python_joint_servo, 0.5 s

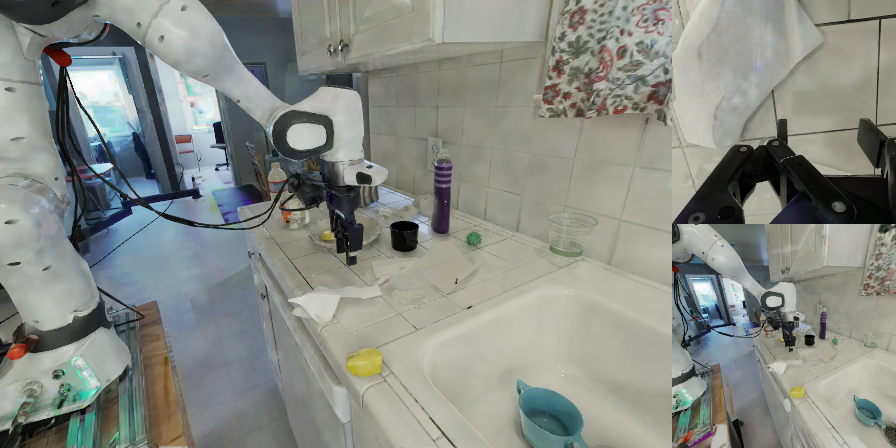R joints -3 10 -13 -127 3 136 -4, 519 -148 278, -1 0 -100, 23 97 -1, 60. Camera 172 -698 614, 47 80 -37, 84 -53 -7
arm.servo_j([-0.053, 0.166, -0.228, -2.217, 0.056, 2.370, -0.074])
arm.gripper.move(0.060)

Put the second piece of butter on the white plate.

arm.servo_j([-0.130, 0.117, -0.286, -2.273, 0.059, 2.380, -0.201])
